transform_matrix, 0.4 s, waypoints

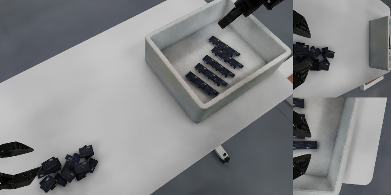R 572 -515 134, 40 9 -91, 23 -97 0, 37. L 481 197 128, 0 -73 -68, -100 0 0, 53. Camera 172 55 834, 38 -25 -89, -55 -84 0
right matrix: 0.886 0.229 0.404 0.572 0.209 -0.974 0.092 -0.515 0.414 0.003 -0.910 0.134; gripper: 0.037
left matrix: -0.002 -1.000 0.002 0.481 -0.684 0.000 -0.730 0.197 0.730 -0.003 -0.684 0.128; gripper: 0.053

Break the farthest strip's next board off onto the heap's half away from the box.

right matrix: 0.880 0.235 0.413 0.574 0.213 -0.972 0.098 -0.515 0.424 0.001 -0.905 0.164; gripper: 0.038
left matrix: -0.003 -1.000 -0.004 0.479 -0.685 0.005 -0.729 0.198 0.729 0.001 -0.685 0.134; gripper: 0.060
